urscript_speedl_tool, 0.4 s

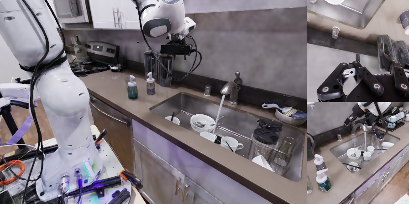R 150 162 858, 25 74 63, -94 1 35, 55. Camera 468, 0 46 89, 100 1 0

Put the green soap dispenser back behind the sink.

speedl(in_tool([0.038, 0.132, 0.026, -0.31, -0.01, -0.35]), a=5)
rq_move(95)
